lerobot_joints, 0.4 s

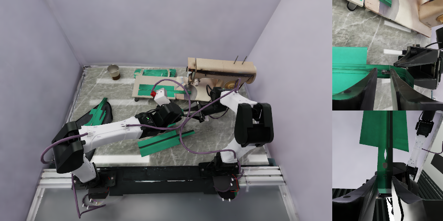R joints -3 93 54 -60 -67 70, 243 -150 180, -1 93 -38, -98 -9 -18, 24. L joints -67 98 73 -14 -34 -66, 245 -108 192, 77 -39 -50, -3 -81 58, 24. Camera -134 -8 861, 51 -7 -86, -9 -100 2
{"right_j1.pos": -2.8, "right_j2.pos": 93.4, "right_j3.pos": 53.9, "right_j4.pos": -59.6, "right_j5.pos": -67.4, "right_j6.pos": 70.5, "right_grip.pos": 28, "left_j1.pos": -67.2, "left_j2.pos": 97.7, "left_j3.pos": 73.0, "left_j4.pos": -13.6, "left_j5.pos": -34.2, "left_j6.pos": -65.5, "left_grip.pos": 27}

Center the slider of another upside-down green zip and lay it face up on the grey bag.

{"right_j1.pos": -2.8, "right_j2.pos": 93.4, "right_j3.pos": 53.9, "right_j4.pos": -59.6, "right_j5.pos": -67.4, "right_j6.pos": 70.5, "right_grip.pos": 0, "left_j1.pos": -68.1, "left_j2.pos": 97.0, "left_j3.pos": 72.0, "left_j4.pos": -13.6, "left_j5.pos": -35.7, "left_j6.pos": -66.2, "left_grip.pos": 27}
